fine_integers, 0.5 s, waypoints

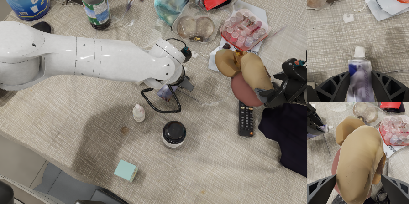R 545 -310 193, 25 51 -82, 89 -45 0, 67. L 510 -69 61, 35 -8 -93, -23 -97 0, 36. Camera 137 -177 951, 28 15 -95, 46 -89 0
54475,-30964,19309,-23191,-14333,-7278,6666,50965,-6914,6075,30274,-3558,5570,3575

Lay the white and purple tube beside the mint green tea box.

54245,-30013,19282,-23135,-14397,-7268,2579,48654,-5176,10801,30377,-3323,5638,2913
